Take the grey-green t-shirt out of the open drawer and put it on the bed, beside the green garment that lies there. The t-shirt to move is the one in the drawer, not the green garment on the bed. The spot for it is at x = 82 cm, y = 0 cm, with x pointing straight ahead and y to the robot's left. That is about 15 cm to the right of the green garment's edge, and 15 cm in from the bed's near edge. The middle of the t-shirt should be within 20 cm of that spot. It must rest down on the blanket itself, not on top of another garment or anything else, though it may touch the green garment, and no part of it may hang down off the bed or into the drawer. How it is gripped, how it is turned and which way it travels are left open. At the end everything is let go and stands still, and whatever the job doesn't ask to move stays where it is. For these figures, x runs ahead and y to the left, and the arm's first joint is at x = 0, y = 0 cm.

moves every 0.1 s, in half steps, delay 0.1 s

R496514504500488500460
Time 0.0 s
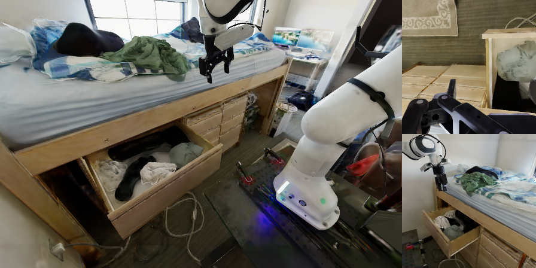C536 R522552415522595520424530443088e601470328

R490528506498478500460
R484548510498464500460
R480560514498454500464
R480568518498448500473
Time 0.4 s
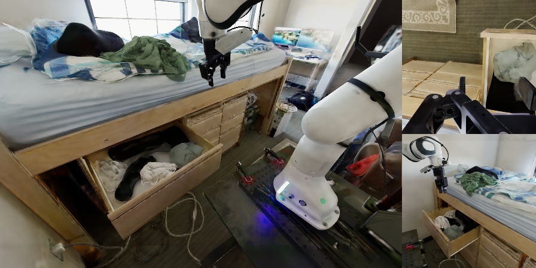C536 R520556416520596521430529435062e601470329

R482570520498444498482
R482568520498442498491
R480568520498442498500
R480566520500442500500
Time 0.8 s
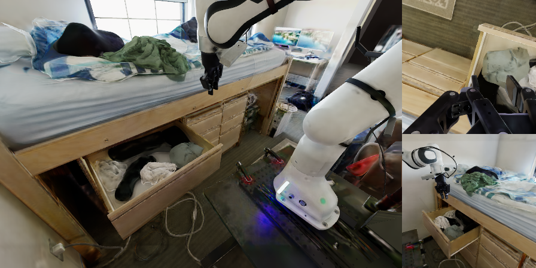C536 R517566418514596524449528418039e600469332

R478566520500444500500
R478566518500444500500
R478566518498442498500
R478568518498442498500
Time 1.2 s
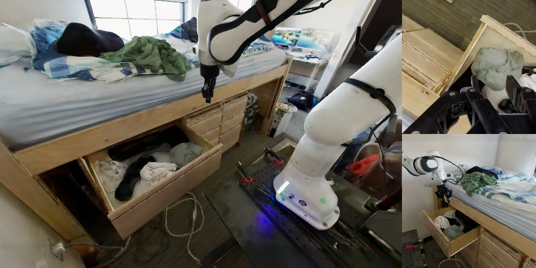C536 R514576420508596525473526407039e598468337

R476568520498442500500
R476568520500442500500
R476568520500442500500
R476568518500444500500
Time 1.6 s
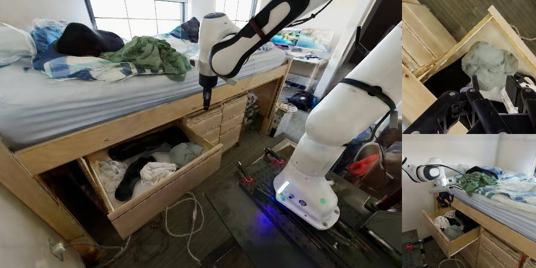C536 R511587422501597525500525403039e594468343

R476568518498444500500
R476564516498442500500
R476564516498442500500
R476560514498444500500
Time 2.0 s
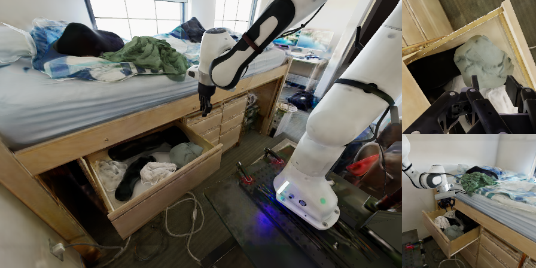C536 R508597424495597523527523406039e589468350

R478556512498444500500
R478552510496444502500
R478548512496444502500
R476560514498448502500
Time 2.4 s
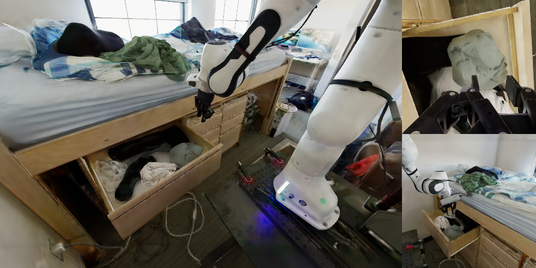C536 R506605425490598519552521417039e583470357

R474574518500452502500
R474562518500466502500
R474572520502472504500
R474578524502476504500
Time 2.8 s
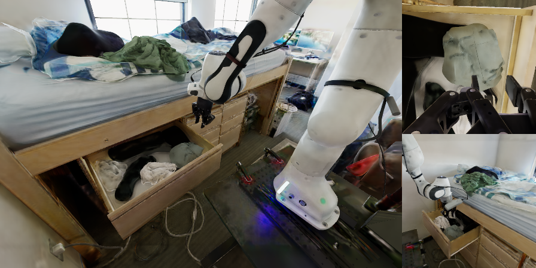C536 R504615426486598515569520430039e577472364

R474584524504476504500
R478572524502480504500
R480566522502482504500
R480556522502482506500
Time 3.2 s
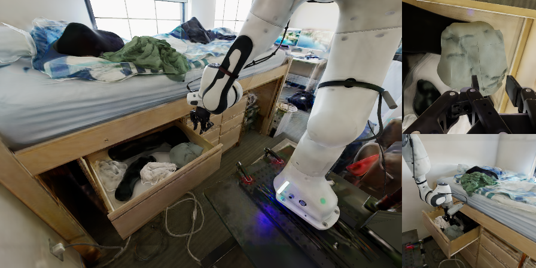C536 R503626427484598514576521438039e570477372

R482548520502484506500
R484542518502486504500
R484534518502488504500
R484528516502488504500
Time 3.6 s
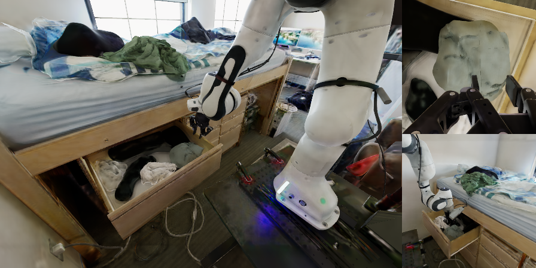C536 R502633428482598513579522443039e566481379

R484522516504490504500
R486520516504490504500
R488518514504490504500
R490518514502490504500
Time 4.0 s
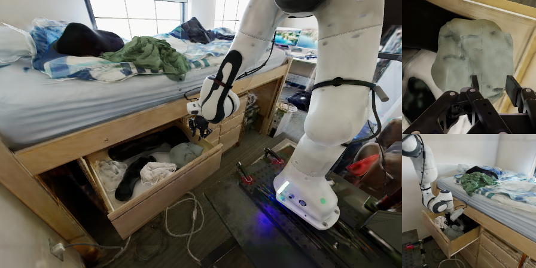C536 R501637428481597513581523446039e564484382

R492514514502492504500
R492508514502494502500
R490504514502494502500
R488500512504494502500
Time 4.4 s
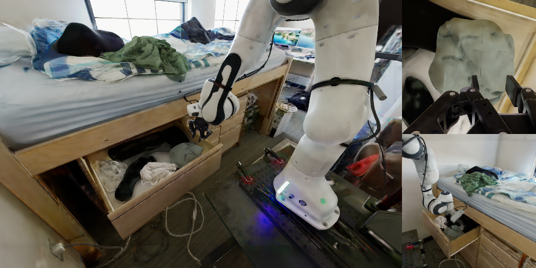C536 R501639428481597512582523448039e563485384

R490498512504496502500
R492498512
R494498510
R496500508
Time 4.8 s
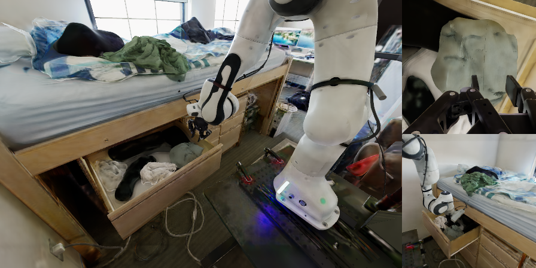C536 R500639429480597513583524449039e563486384

R500502506
R500502502
hold
hold
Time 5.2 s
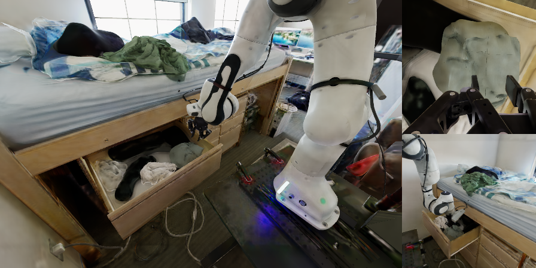C536 R500639430480597513583524449039e562486385

hold
hold
hold
hold
hold
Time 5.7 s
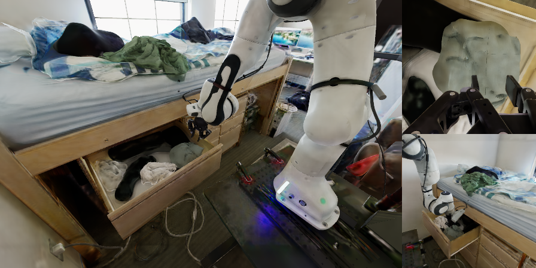C536 R500639430480597513583524450039e562486385

hold
R496518502502502504500
R492540502504502508500
R490562500504504510500
R492576498504504510500
R494562498502504508500
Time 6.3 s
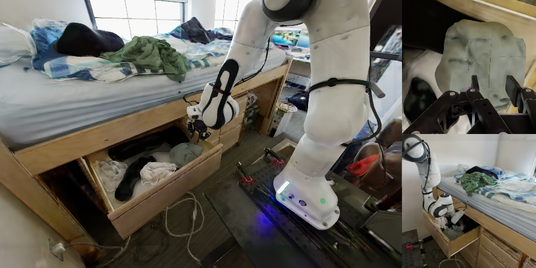C536 R499643430476596516582529450039e560489387

R496550500
R496540502
R500530500
R502526498
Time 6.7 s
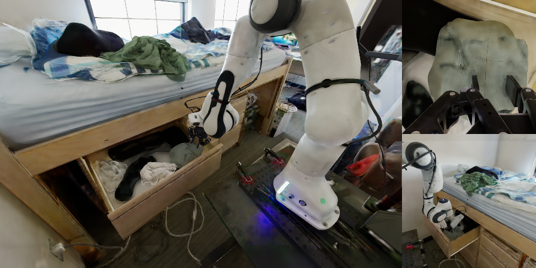C536 R499651430474595517581531450039e555496392

R506520494
R508518492
R512514490
R514514486
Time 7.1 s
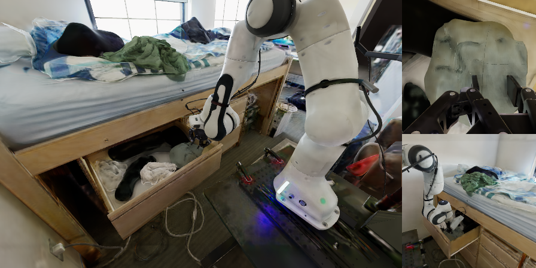C536 R500654430474595517580532450039e554498393

R516514484
R520514482496500496500
R522514480494500494500
R520512480494500492500
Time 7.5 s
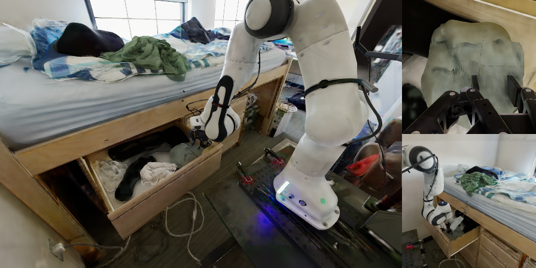C536 R501655429474595517580532450039e554499394

R518510482494500494500
R516508482494500494500
R514508482494502494500
R514508482494502494500
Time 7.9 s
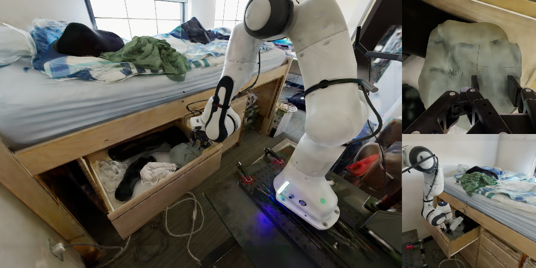C536 R502655429474595517581531450039e553499394

R514508482494502494500
R514506484496502496500
R510504488
R508502492
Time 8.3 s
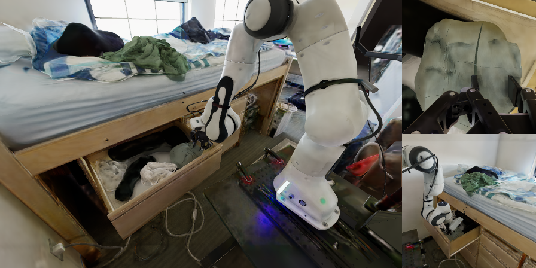C536 R503656428476596516581529449039e553499394

R506500494
R504498498
hold
R498494502
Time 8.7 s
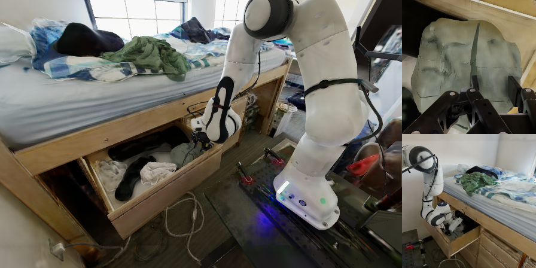C536 R504657427477596515581528448039e553499393

R496494504
R496494504
R496494504
R496494504
R498494504
R498496504
R498496502
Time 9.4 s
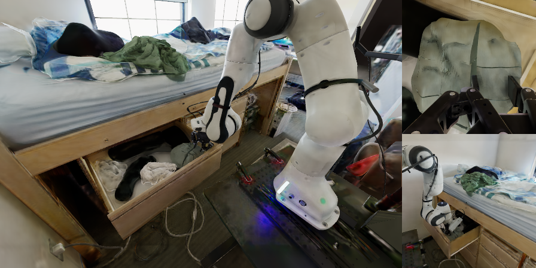C536 R504657427477596515581528448039e553499393

hold
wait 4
R502502498498500498500
R504504498496500496500
R504508498490500484500
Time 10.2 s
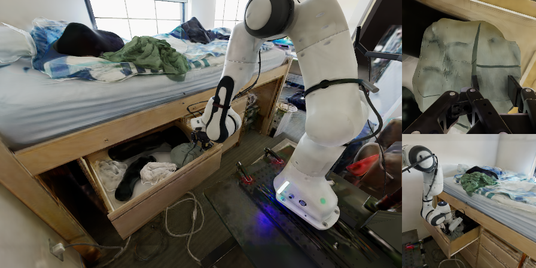C536 R504656427477596515581528448039e553498393

R502510500484500474500
R496510504480500466500
R490512506478500464500
R488510508484500474500
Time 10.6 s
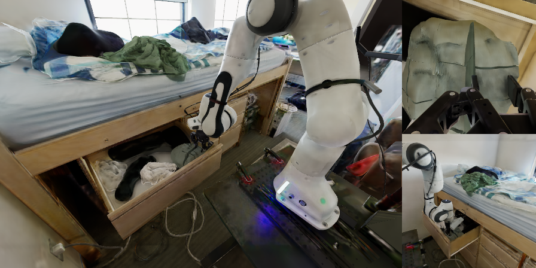C536 R506657426490599507584512447039e553496391

R488512508490500486500
R492514506496502496500
R494514506
R494514504
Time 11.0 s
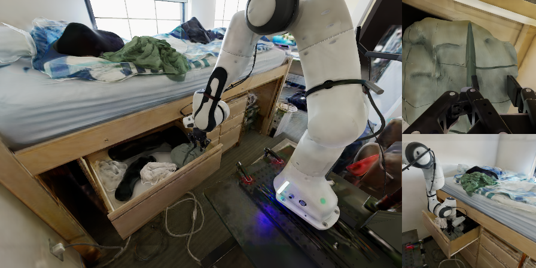C536 R505657426498600502585502447039e552496389

R494514504
R492514504
R492514504
R494512502
R494508502
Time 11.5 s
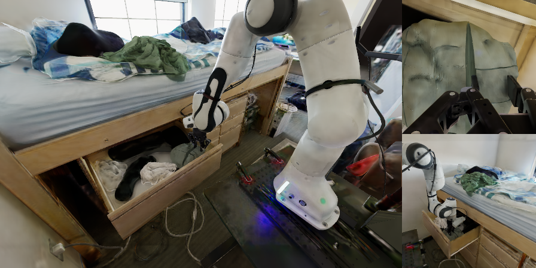C536 R505658427499600501584502446039e552496390

R496504500
R496502500
hold
hold
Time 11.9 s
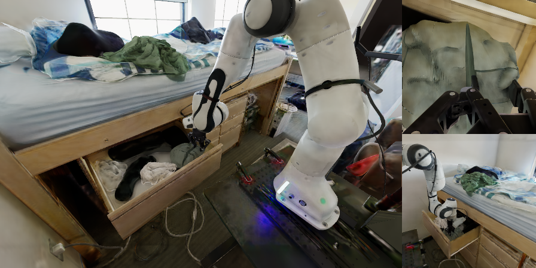C536 R504659427499600501584502446039e551497390

hold
hold
hold
hold
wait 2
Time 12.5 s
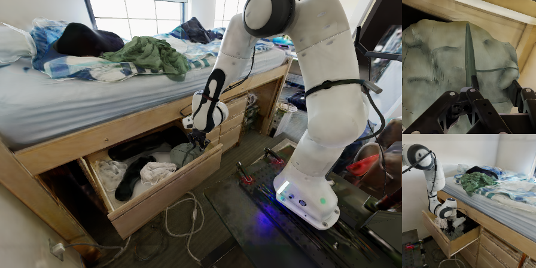C536 R504659427498600501584502446039e551497390

R498506500496500494536
R498512502494500490536
R494520504492500486533
R490524508492500486524
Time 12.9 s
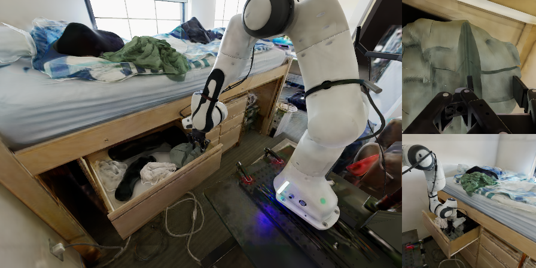C536 R504660427500600499584499446055e551498391

R490518508494500490516
R492518510496500492507
R494516510498500492500
R494514510498500492500
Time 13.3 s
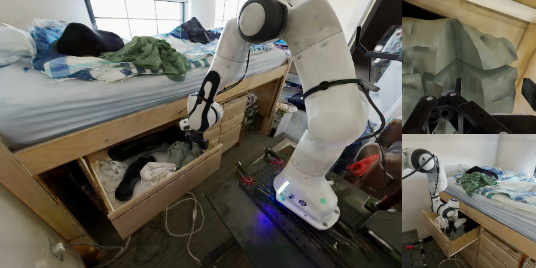C536 R502663427504600496585495447075e549502392

R496508508498500492500
R496508508500502494500
R498510508
R500510506
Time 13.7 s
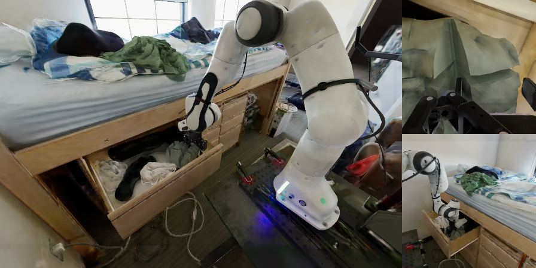C536 R501665428505600495585493447075e547504393

R504506504
R504504504
R506504504
R506502502
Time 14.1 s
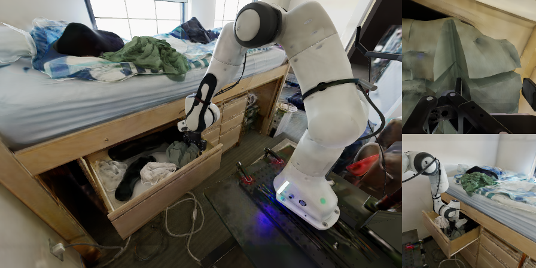C536 R500665428505600496585493447075e547505393

R506502502
R506502502
R506502502
R506502502
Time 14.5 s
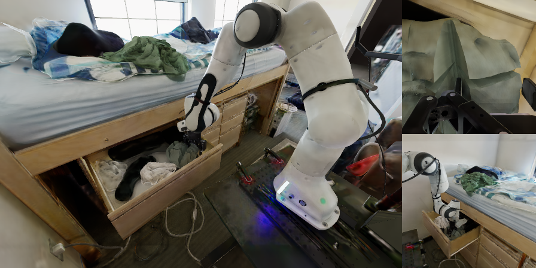C536 R500666428506600495584492447075e547505393

R504502502
R504502502
hold
hold
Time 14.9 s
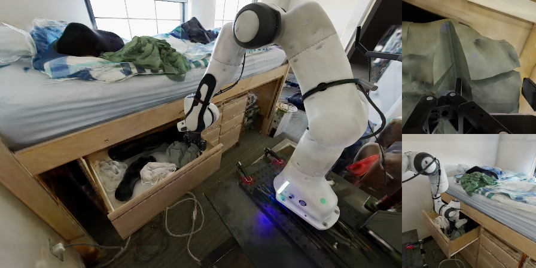C536 R501666429507600496584492446075e546505393

hold
hold
hold
hold
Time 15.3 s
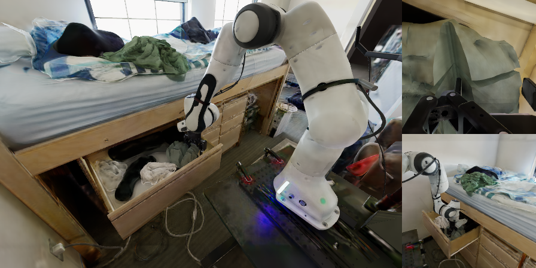C536 R501666429507600496584492446075e546505393

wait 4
R500500500502500504460
R500502500504500508460
R498502502504500508460
R498504500504500510460
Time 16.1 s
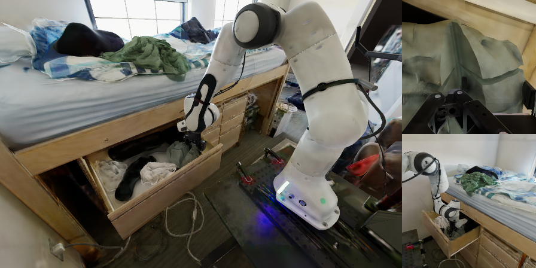C536 R500666429507600497584493446058e546505393

R500506498504500508460
R504506494502498506460
R510504490500500504463
R510502490500500502464
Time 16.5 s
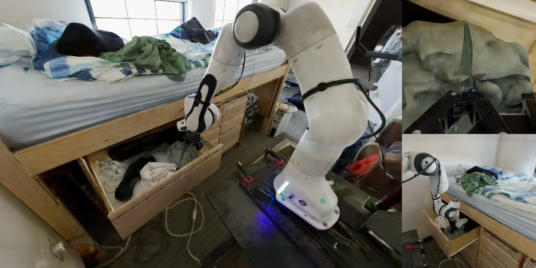C536 R499665430504600498584496446036e546505393

R512490490500500502464
R512478490500500502464
R512452488
R514426486
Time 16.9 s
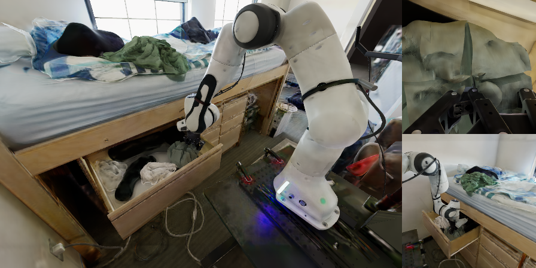C536 R499665430504600498584496446036e547504393

R518394482
R520368480500500502467
R520350478500500502468
R522340474500500502468
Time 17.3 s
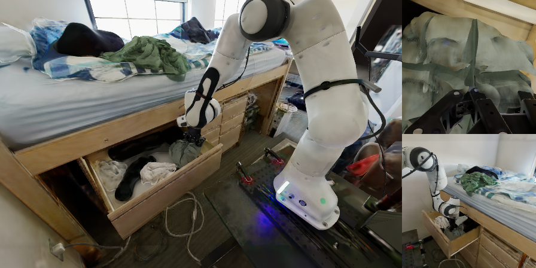C536 R499657430504600498584496447032e550498390

R522374476500500502468
R520410478
R518446482
R514468484
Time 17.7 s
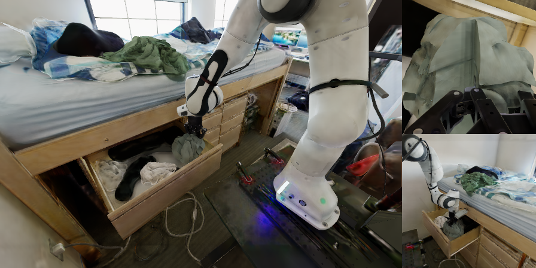C536 R500642428504600498585495447032e557489384

R510474488
R506474490
R502474492
R502476496
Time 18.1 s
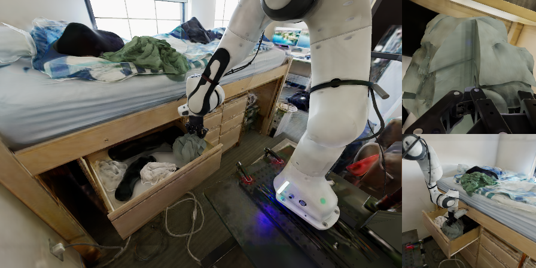C536 R502641427504600498584495447032e559487383

R502484496
R500494498
hold
R498506500
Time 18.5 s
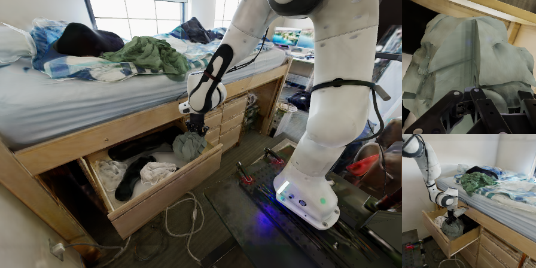C536 R502638427503600499585496447032e561485382

R496506500
R496506502
R496506502
R496506502
R496506502
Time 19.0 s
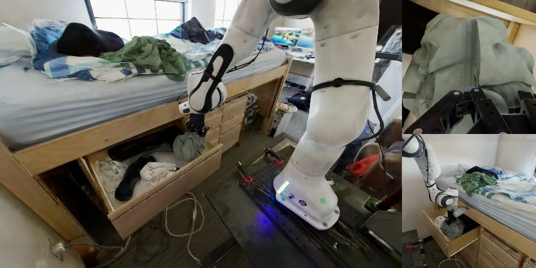C536 R502638426503600498584496446032e561485381

R496506502
R496506502
R494504502
R494502504
R494502504
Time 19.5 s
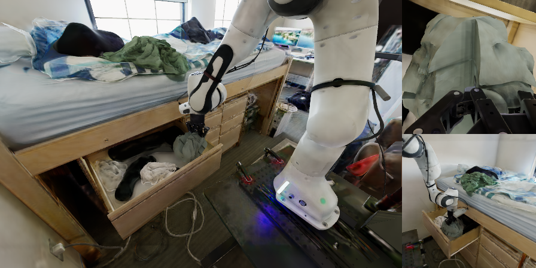C536 R503639426504600498584496446032e561485382

R494500504
R496500504
hold
hold
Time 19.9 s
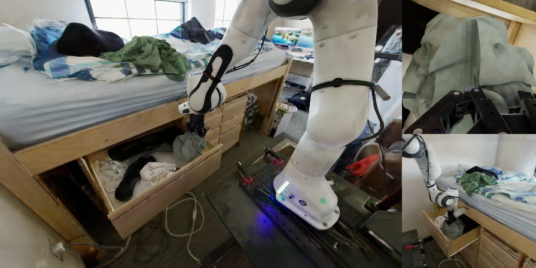C536 R502639426503600498584496446032e560485382

hold
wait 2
R502468502502504502490
R504436504502506502490
R508392506504510504490
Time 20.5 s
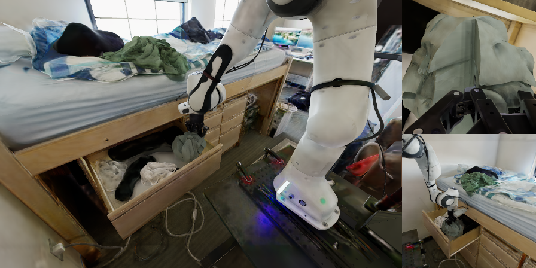C536 R501638427503600498584497446032e561485381

R514354504504512504490
R524330498504516502490
R532320492504516500490
R538322488504518500490
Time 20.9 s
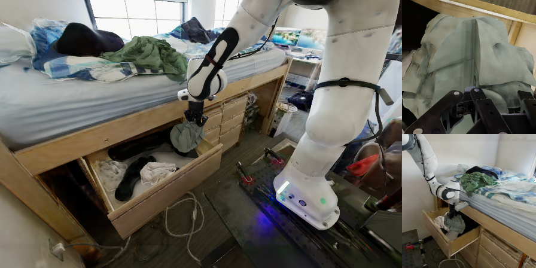C536 R499621431499600500581501442032e568479375

R540328486504518500490
R540334486504520500490
R540338486504520500490
R536340488504522500490
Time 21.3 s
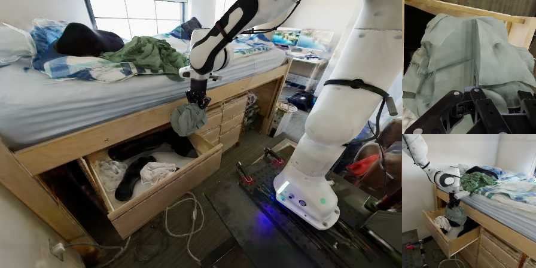C536 R501596431497600503578504437032e580471362

R532340490504522502490
R528338494504522502490
R526338498504522502490
R526338500502522500490
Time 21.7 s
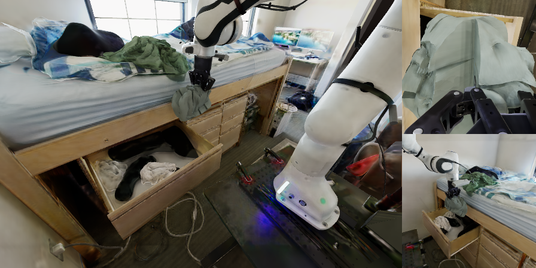C536 R503573431495600505573507432032e589468351

R524340502502522500490
R524342504502522502490
R522342508502524502490
R522344520502526502490
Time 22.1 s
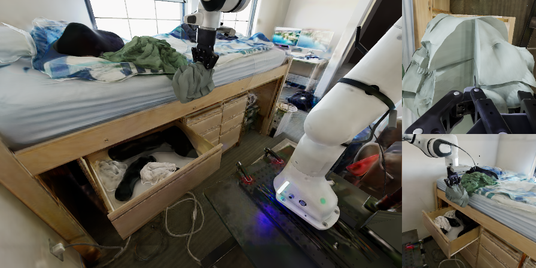C536 R505550432494599508567510427032e595468345

R520346530504528502490
R518354552504528504490
R517362570506528504490
R513380596508522504490
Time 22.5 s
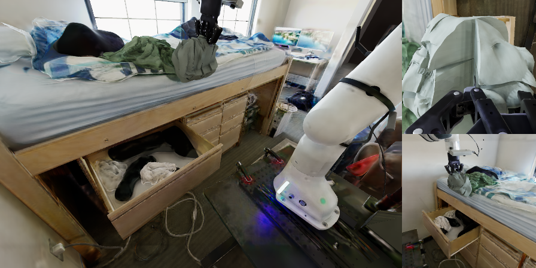C536 R506527436490599511560515421032e596468343

R507398618510518502490
R503428624508512500490
R501452624508510498490
R501468620508506498490
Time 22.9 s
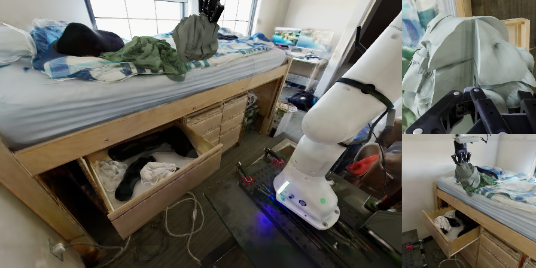C536 R506512450486597517554522419032e593468349

R503480588506504496490
R503484588508504496490
R503484594510504498490
R501484606512504498490
